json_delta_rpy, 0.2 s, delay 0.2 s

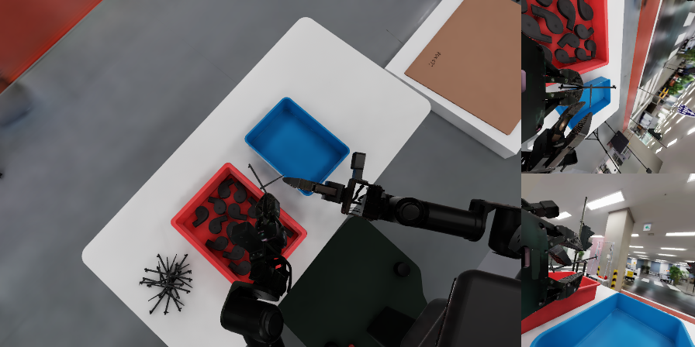R 493 -67 190, 89 45 3, 11 -15 -98, 56. L 496 -1 175, 57 -62 -54, -44 -78 44, 5. Camera 401 112 1098, 16 -16 -97, -75 -66 -2

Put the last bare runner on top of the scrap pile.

{"right": {"position": {"x": -15.0, "y": -17.8, "z": 0.0}}, "left": {"position": {"x": 6.0, "y": 49.4, "z": -0.7}, "rotation": {"roll": 2.7, "pitch": 3.1, "yaw": 1.9}, "grip": 0.00}}
